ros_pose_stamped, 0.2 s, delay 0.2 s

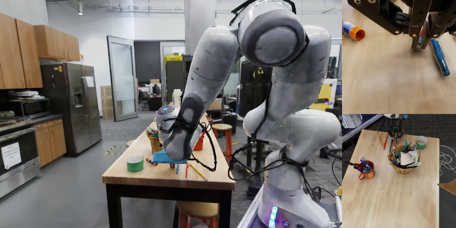R 443 36 18, 23 -40 -89, -85 -53 2, 10. Camera -57 654 419, 62 -76 -18, -77 -63 -1
pose: {position: {x: 0.4432, y: 0.0357, z: 0.0176}, orientation: {x: 0.852, y: -0.468, z: 0.202, w: 0.121}}
gripper: {position: 0.0102}

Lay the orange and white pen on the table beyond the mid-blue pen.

pose: {position: {x: 0.4537, y: 0.0533, z: 0.0177}, orientation: {x: 0.854, y: -0.468, z: 0.200, w: 0.109}}
gripper: {position: 0.0002}
